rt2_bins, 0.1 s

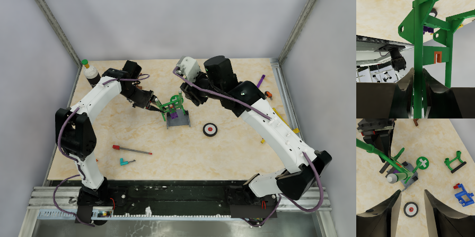R 304 -59 325, 55 65 -53, 82 -52 22, 35. L 317 54 182, -6 -63 -78, 84 -45 30, 12. Camera -158 -46 946, 49 4 -87, 1 -100 -4

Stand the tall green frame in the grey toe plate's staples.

0 130 131 126 127 128 130 158 128 128 128 128 128 128 255
